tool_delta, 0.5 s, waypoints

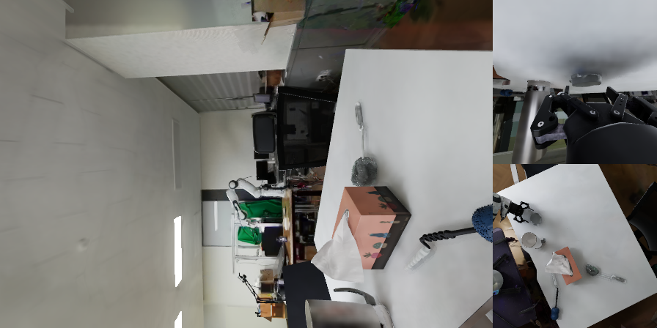R 931 328 347, -9 54 -84, 99 0 -11, 84. Camera 368, 95 -7 -32, 8 100 0

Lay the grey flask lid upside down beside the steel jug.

R431496473501500500500
